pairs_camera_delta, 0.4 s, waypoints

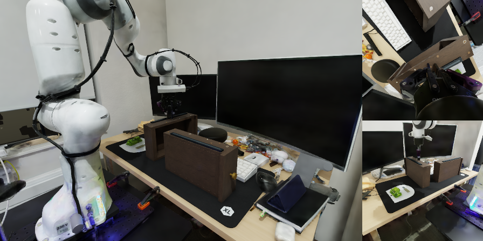R -62 -22 1002, 2 96 28, -99 6 -14, 20. Camera 488, -3 -96 -29

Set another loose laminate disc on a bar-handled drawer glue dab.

position x=+0 y=+10 z=+8 rotation rx=+0.7 ry=-0.4 rz=-0.7 grip=+1
